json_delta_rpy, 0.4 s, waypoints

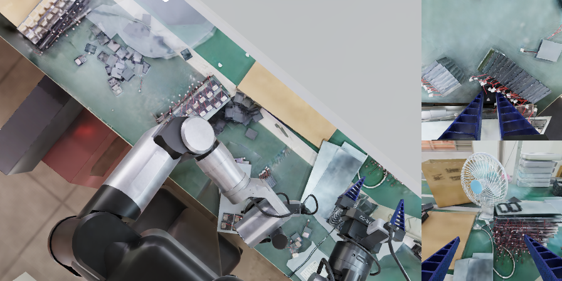R 442 -221 240, 96 14 -25, 15 -99 2, 103. L 218 -48 17, 6 -8 -99, -78 -62 1, 22. Camera 264 170 1228, 1 0 -100, 64 -77 0

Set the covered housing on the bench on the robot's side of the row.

{"left": {"position": {"x": -6.9, "y": -3.6, "z": 0.0}, "rotation": {"roll": 0.1, "pitch": 0.0, "yaw": 0.1}, "grip": 0.11}}
